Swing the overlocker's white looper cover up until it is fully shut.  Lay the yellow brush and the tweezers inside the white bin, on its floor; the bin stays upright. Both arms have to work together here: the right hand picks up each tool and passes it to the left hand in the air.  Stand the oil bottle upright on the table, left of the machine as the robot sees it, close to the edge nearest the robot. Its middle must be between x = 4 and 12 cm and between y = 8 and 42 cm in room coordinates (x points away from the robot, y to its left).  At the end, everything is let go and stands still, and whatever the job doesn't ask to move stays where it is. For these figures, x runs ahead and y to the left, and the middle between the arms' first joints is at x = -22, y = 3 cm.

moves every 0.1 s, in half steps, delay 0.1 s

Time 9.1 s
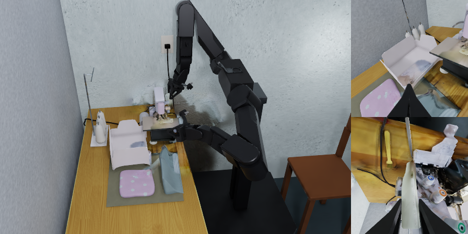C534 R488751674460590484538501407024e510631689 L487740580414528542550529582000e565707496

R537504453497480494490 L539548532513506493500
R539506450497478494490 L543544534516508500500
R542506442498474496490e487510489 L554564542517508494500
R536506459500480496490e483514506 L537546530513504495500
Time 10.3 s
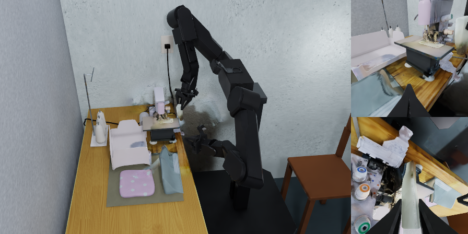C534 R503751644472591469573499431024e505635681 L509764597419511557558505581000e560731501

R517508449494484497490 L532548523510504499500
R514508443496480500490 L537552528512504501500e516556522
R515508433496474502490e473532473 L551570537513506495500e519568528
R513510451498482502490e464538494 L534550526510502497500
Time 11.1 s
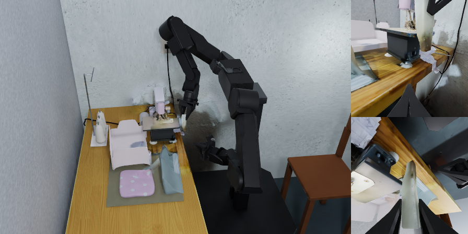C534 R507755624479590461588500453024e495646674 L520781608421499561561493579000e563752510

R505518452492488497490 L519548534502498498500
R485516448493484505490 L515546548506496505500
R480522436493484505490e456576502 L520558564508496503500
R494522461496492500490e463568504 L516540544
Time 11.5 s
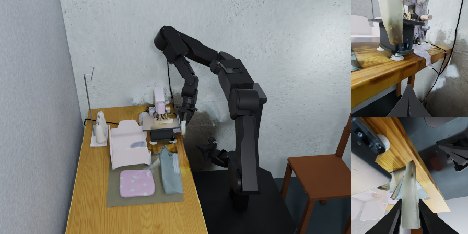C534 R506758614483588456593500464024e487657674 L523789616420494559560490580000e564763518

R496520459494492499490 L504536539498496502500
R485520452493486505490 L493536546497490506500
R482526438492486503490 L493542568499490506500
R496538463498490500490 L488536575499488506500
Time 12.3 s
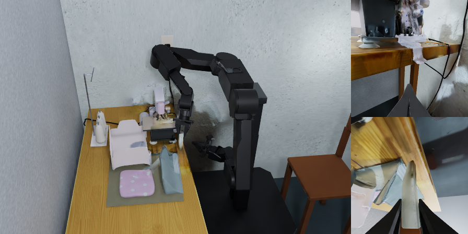C534 R503768600486585450597501475024e477680674 L519801638413488548549495587000e563784545

R502514502 L487516525495492506500
R504514502 L487518527496492504500
R502512502 L491510531500494502500
R502512502 L494510519498494502500
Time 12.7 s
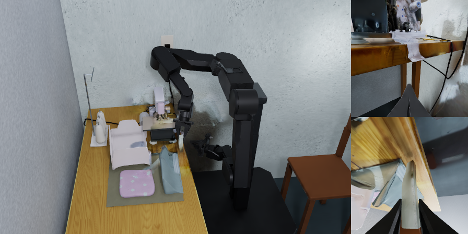C534 R503769599486585449597501476024e477682673 L516804642411487545545498589000e563787552

R502510502 L495512514498494502500
R502510502 L495508514
R502510502 L495508514498496502500
R502510502 L493508513
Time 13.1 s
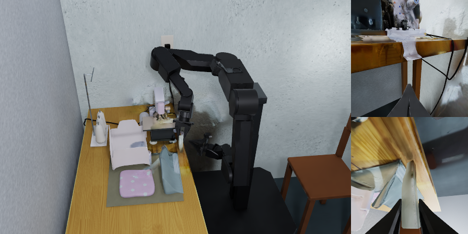C534 R503769599486585449597501475024e477683673 L515806645410487542543499590000e563789557

R502510502 L495506514500496502500
R502510502 L495502508
R502508502 L498504504
hold
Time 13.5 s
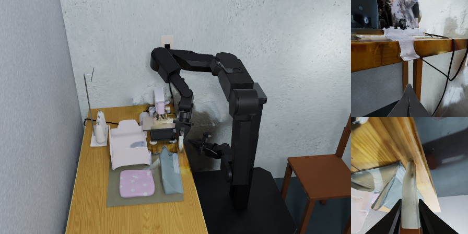C534 R503771600487585449597501476024e477684673 L514806647410486541541500591000e563790560

hold
hold
hold
hold
hold
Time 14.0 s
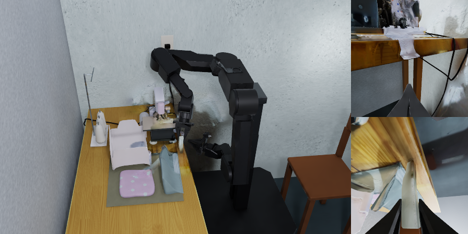C534 R503771600487585450597501476024e476684673 L514807647410486541541500591000e563790560

hold
hold
R500500500500500500522
R500500500500500500522
R500500500500500500515
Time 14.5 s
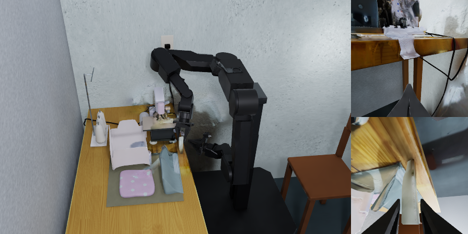C534 R503771600486585450597501476036e476684673 L514807647410486540541500591000e563790560

hold
hold
hold
hold
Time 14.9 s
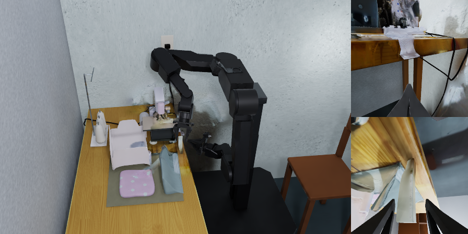C534 R503771600486585450597501476044e476684673 L514807647410486540541500591000e563790560

hold
hold
R501468508502498500500
R504440517
R507428535503494506500
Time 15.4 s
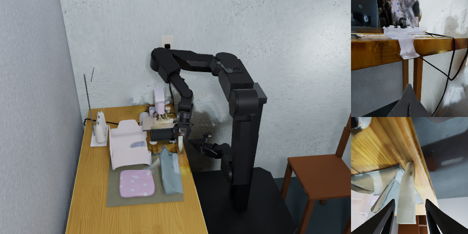C534 R504770601487586451597501477044e477682674 L514807647410486540541500591000e563790560

R510440559509488511500e525412533
R514464558509490507500e521432526
R515474566513490507500
R515478568516490506500
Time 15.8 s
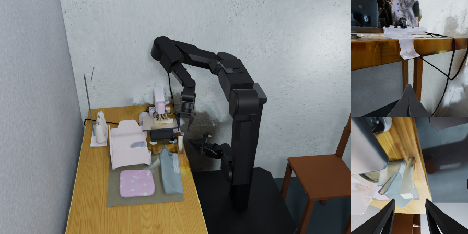C534 R506760608485588454598508484044e481669677 L514807647410486540541500591000e563790560

R513476568513490507500
R504480541505496507500
R507486535506496505500
R507486535506494505500e503490528
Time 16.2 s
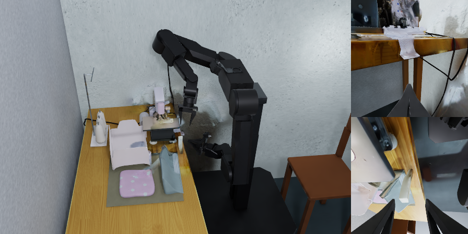C534 R509758617485591461599512491044e484662680 L514807647410486540541500591000e563790560

R505482535505494507500e505490535
R507486531504498502500
R508486519
R504484519502496502500
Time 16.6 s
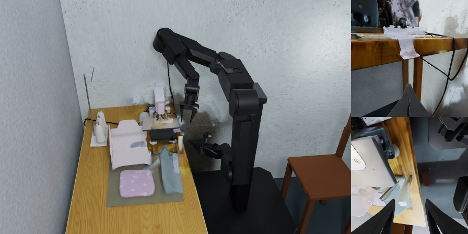C534 R510757623484592465599515495044e484661683 L514807647410486540541500591000e563790560

R500484520
R500484520502498504500e501498528
R502488522e499504530
R507490513
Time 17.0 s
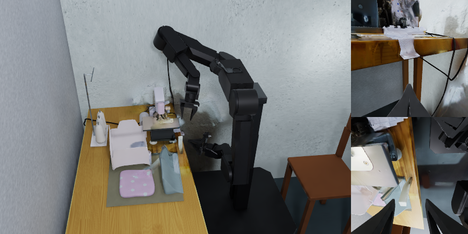C534 R510755626482593467598518497044e485659685 L514807647410486540541500591000e563790560

R505494507
R504494502
R504494502
R504494502
R504494502
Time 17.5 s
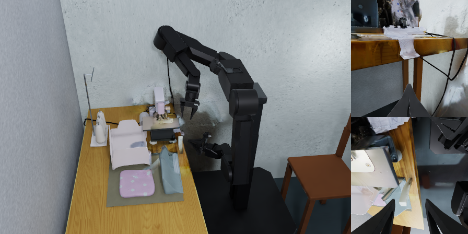C534 R510754627482593467598518497044e485659687 L514807647410486540541500591000e563790560

R502496504
hold
hold
hold
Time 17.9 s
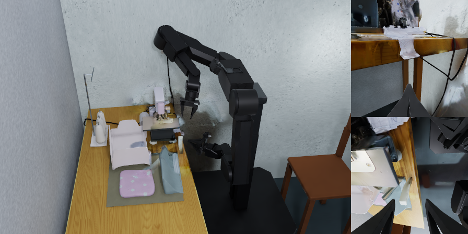C534 R510754627482593467598518497044e485659688 L514807647410486540541500591000e563790560

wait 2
R502504504502500498500e502498496
R507520513505500492500e501498492
R509540529509504487500e500498484
R509562551518512480500e500500476
R514572562521516474500e499502472
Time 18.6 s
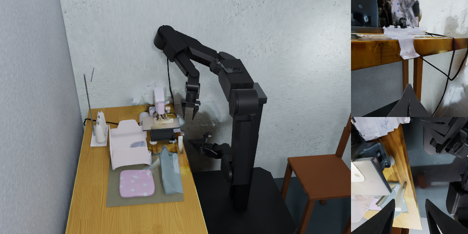C534 R514759631491595469600509497044e485660687 L514807647410486540541500591000e563790560

R511576567519524470500e499504466
R508574575519534470500e500504460
R498570582519544474500e500506460
R488562583516552480500e500506460
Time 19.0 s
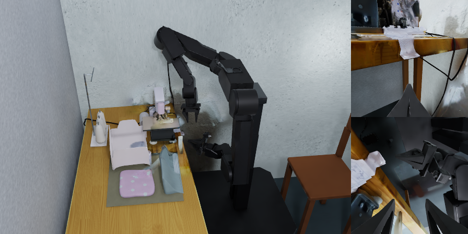C534 R520773644511597477596484476044e484661682 L514807647410486540541500591000e563790560

R469554585515560487500e500506460
R449546587514566497500e502506462
R426538591513570509500e502506464
R410530595514568522500e501508468
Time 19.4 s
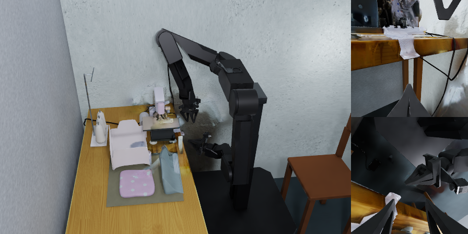C534 R517782659512596476572475435044e483664677 L514807647410486540541500591000e563790560

R401518603515564530500e501508470
R399506600515558534500e501506472
R401496601516548536500e502504476
R411488585515538534500e502502480
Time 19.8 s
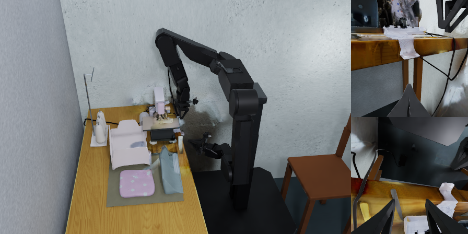C534 R500786677485597482537489408044e482666673 L514807647410486540541500591000e563790560

R431484569513528527500e504500484
R451486543508512519500e503498486
R472490521505504511500e503496486
R479494510505500507500
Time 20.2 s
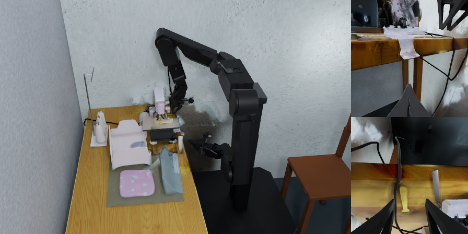C534 R491784688469595491520497402044e482667672 L514807647410486540541500591000e563790560

R483494504504498504500
R484494502504498504500
R483494504504498504500
R483494504504498504500
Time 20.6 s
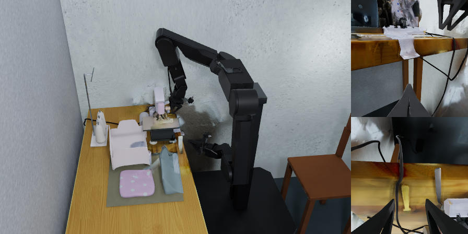C534 R490784688468595492520498402044e482667671 L514807647410486540541500591000e563790560

R486496503
R492498501
hold
hold
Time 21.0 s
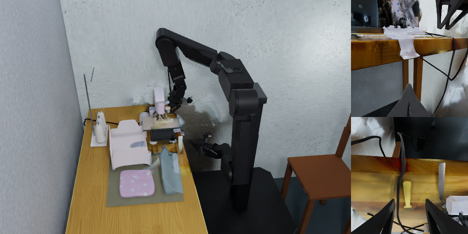C534 R489783689467594493521500402044e483667670 L514807647410486540541500591000e563790560

hold
R500500500500500500483
R500500500500500500483
R500500500500500500492
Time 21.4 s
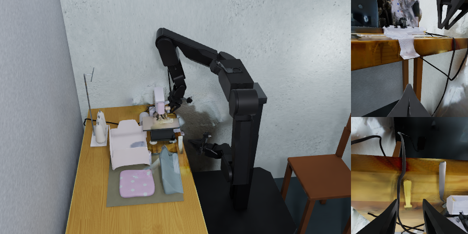C534 R488783689467594493521500402031e483667670 L514807647410486540541500591000e563790560

hold
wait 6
R498516502e492518499
R498546502e478552500
R500560502500502498500e474566501
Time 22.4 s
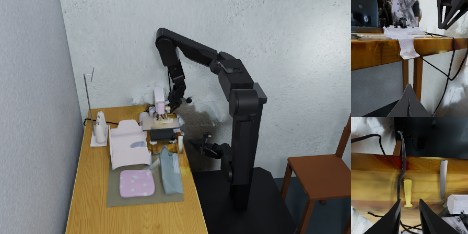C534 R487784689465593493521500402026e482668670 L514807647410486540541500591000e563790560

R512546499e482550502
R509516495
R507516495
R507516495
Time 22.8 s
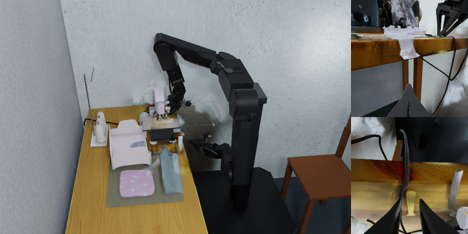C534 R487789690465593494520501402026e480673670 L514807647410486540541500591000e563790560

R507514495
R507514495
R507516495
R507516495
R507514495
R507514495
R507516495
R507516495
R507516495
R507514495
R507506493e498504502
R505488490e506482503
R505480488e510474505
R507486491e506482505
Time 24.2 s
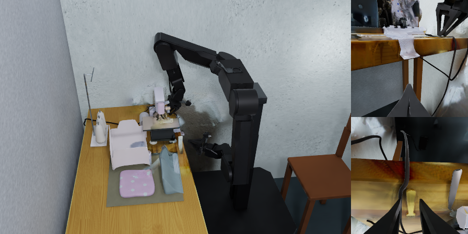C534 R486788690466594494520501402026e481672670 L514807647410486540541500591000e563790560

R511496491
R515504493
R515504493
R513504493
R515504493
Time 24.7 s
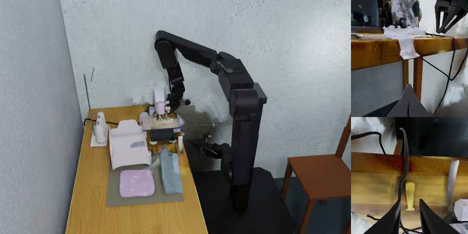C534 R486786689465593494520501402026e481670670 L514807647410486540541500591000e563790560

R510502497
R506502499
hold
hold
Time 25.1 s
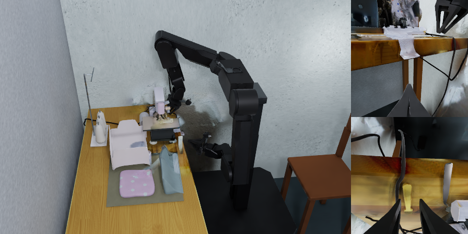C534 R487786688466594493520500402026e481670670 L514807647410486540541500591000e563790560

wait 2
R500510500e496512500
R500526500e488530499
R502536500e486540501
R498526500e490528501
R490510501e496510502
R492514503e494516503
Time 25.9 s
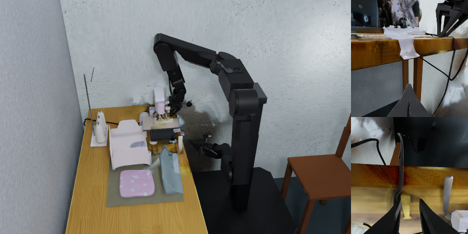C534 R488790688467594493520500402026e480674670 L514807647410486540541500591000e563790560

R492510501
R494508501
R494510501
R494510501
R494510501
R494510501
R494510501
R494510501
R494510501
R494510501
R494510501
R494510501500500502473
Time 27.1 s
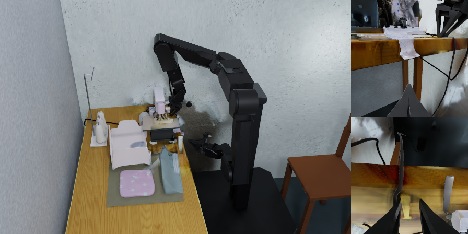C534 R488790688467594493520500402026e480674670 L514807647410486540541500591000e563790560

R494510501500500502473
R496508502500500500487
R496508502500500500490
R494508501500500500490
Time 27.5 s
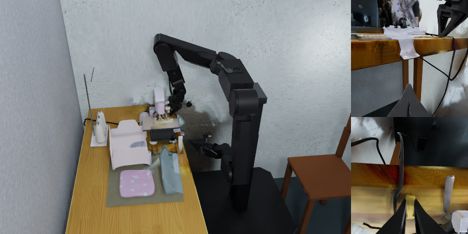C534 R488790688466594493520500402011e480674670 L514807647410486540541500591000e563790560

R496508502500500500490
R494508501
R494508501
R494508501
R494508501
R494508501
R494508501
R494508501
R494508501
R494508501
R494508501
R494508501
R494508501
R494508501
R494508501 L475492512
R494508501 L447484523
R494508501 L448478521
R494508501 L459462512
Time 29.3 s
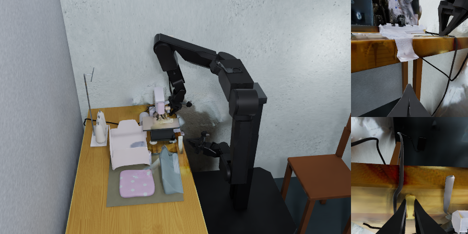C534 R488790688466594493520500402011e480674670 L510805650409487540541499591000e560790562

R494508501 L475460506
R494508501 L497438508496500496500
R494508501 L513426509495500487500
R494508501 L525420513500502484500
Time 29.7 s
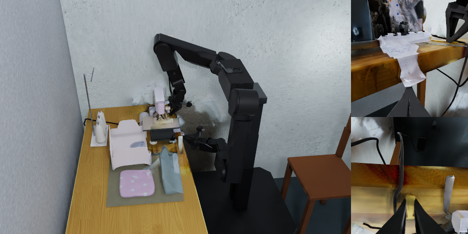C534 R488790688466594493520500402011e480674670 L506800650407494537537503593000e554789564

R494508501 L519412510499502486500
R494508501 L505410511499502486500
R494508501 L495410512500502484500e477496514
R494508501 L483416508500502484500e503504506
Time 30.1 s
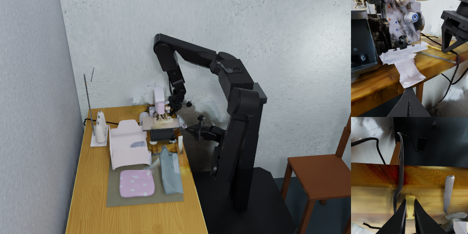C534 R488790688466594493520500402011e480674670 L509786652407509537537504593000e546788567

R494508501 L477428492500494478500
R494508501 L467426493498494484500
R494508501 L458426494502494484500
R494508501 L455434491501494488500
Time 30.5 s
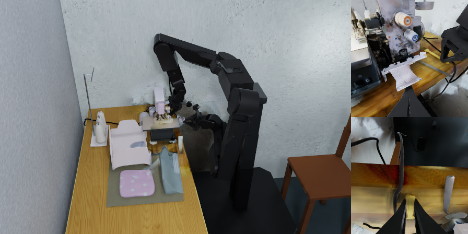C534 R488790688466594493520500402011e480674670 L506775652410526535536502593000e545788569

R494508501 L449438491501496492500
R494508501 L449448491499496492500
R494508501 L451456491499496492500
R494508501 L458466494501498494500
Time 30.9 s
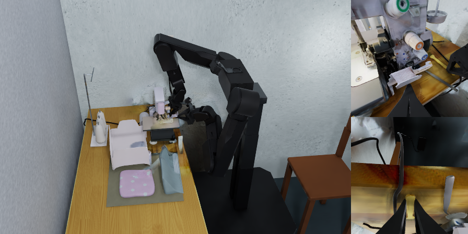C534 R488790688466594493520500402011e480674670 L497767651412537531534502594000e540787573

R494508501 L464472496501498494500e491498513
R494508501 L472478497e507504513
R494508501 L480484496505498494500
R494508501 L482486494
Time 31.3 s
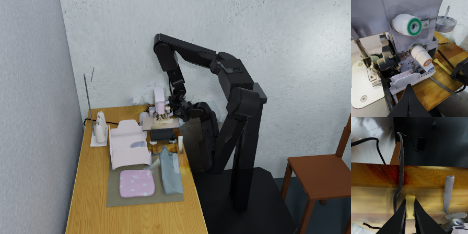C534 R488790688466594493520500402011e480674670 L492764651414542530534501594000e538786575

R494508501 L484484494e496498504
R494508501 L496496498e516508502
R494508501 L510510499502496504500
R494508501 L534504499502506502500
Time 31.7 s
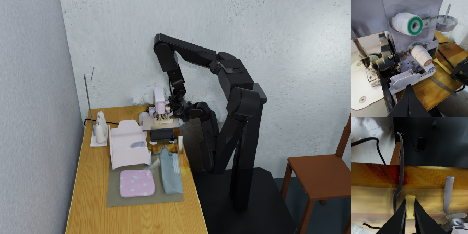C534 R488790688466594493520500402011e480674670 L492764651414542530533501594000e540787576

R494508501 L552496503500518500500
R494508501 L554486503500520500500
R494508501 L537494496500514498500e532508485
R494508501 L529470493500524498500e507498475
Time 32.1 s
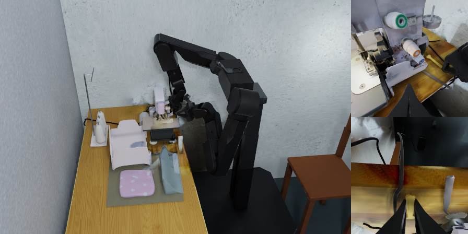C534 R488790688466594493520500402011e480674670 L499763652416540537541501591000e542788574

R494508501 L526448481502532496500
R494508501 L503440474503518508500
R494508501 L494464481503504508500
R494508501 L500496496
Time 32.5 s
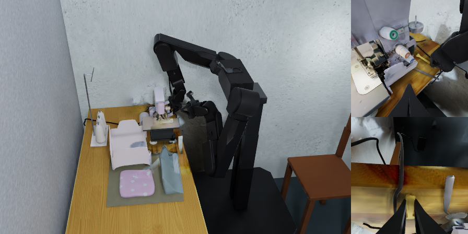C534 R488790688466594493520500402011e480674670 L504756650424541550555500584000e540786569

R494508501
R494508501
R494508501
R494508501
R494508501
R494508501
R494508501
R494508501
R494508501
R494508501
R518488502501496492490 L495494491496506500540
R542470500502490484490 L490488483494514497540
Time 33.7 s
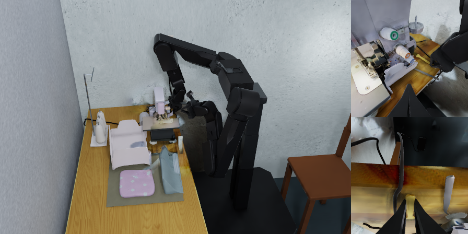C534 R488790688467594493521500402011e480673670 L504757651425543551556499583004e539785568

R562456502502486480490e519442534 L479472472496516504530
R542466506503492488490e513450552 L482474478497508506510
R536466498495492489490 L486476477496510504500
R548460505498482484490 L490478477494520499500
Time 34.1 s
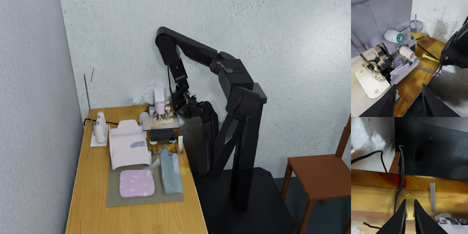C534 R498784689479597493529499404011e483665675 L502755647433547557565501576038e532779559

R543458512501486486490e525444549 L479468466495514506500
R541456514503484486490e530438561 L484466458495514506500
R549452497494480483490 L498468462494524499500
R532460497497486490490 L488468459495512506500
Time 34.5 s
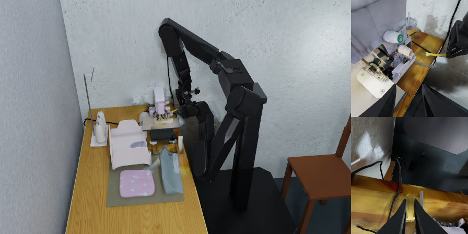C534 R507776690493599491542495409011e487656683 L501752643445552565576500565038e526770548

R523460492499482494490 L487464454495512508500
R526452483499470492490e549438533 L504470456494526499500
R518442466498464498490e563424533 L489454431491522507500
R504444438486466503490 L490458425489520505500
